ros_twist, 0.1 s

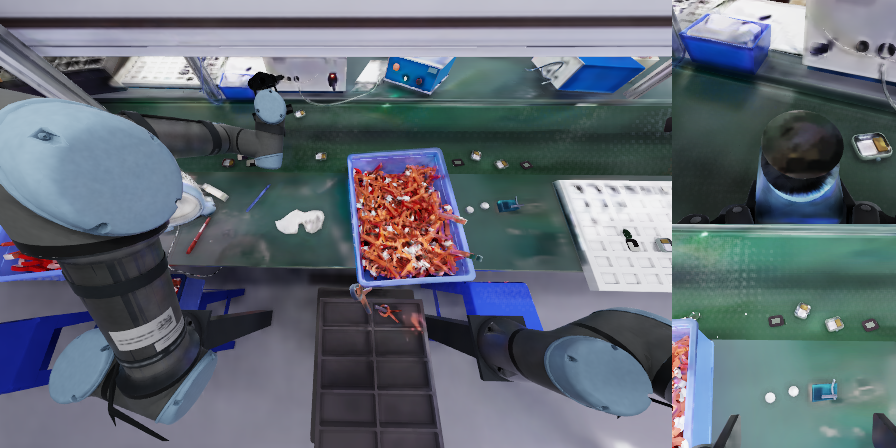R 371 -537 437, 49 -1 -87, 1 -100 2, 88. L 785 260 130, 73 27 -63, 35 -94 0, 51. Camera 117 2 648, 37 1 -93, 2 -100 -1

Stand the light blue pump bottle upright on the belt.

right_twist: {linear: {x: 0.000, y: 0.000, z: 0.000}, angular: {x: 0.00, y: 0.00, z: 0.00}}
right_gripper: {position: 0.088}
left_twist: {linear: {x: 0.069, y: 0.121, z: -0.020}, angular: {x: 0.00, y: -0.01, z: 0.21}}
left_gripper: {position: 0.011}
